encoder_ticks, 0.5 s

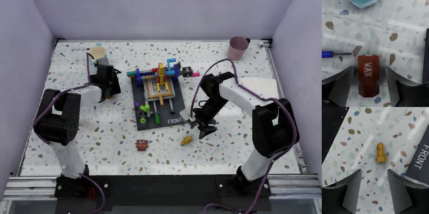R joints 22 98 67 -74 -41 -102, 193 -129 82, -43 54 -72, 85 52 -12, 52. L joints -13 106 57 1 -18 -20, 434 250 22, 68 16 -71, 24 -97 1, 62. Camera -168 10 949, 48 0 -88, -1 -100 0
2299,3158,2811,1202,1579,885,52,1899,3259,2700,2059,1840,1823,62

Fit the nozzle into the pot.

2316,3141,2754,1313,1595,860,52,1899,3259,2700,2059,1840,1823,62
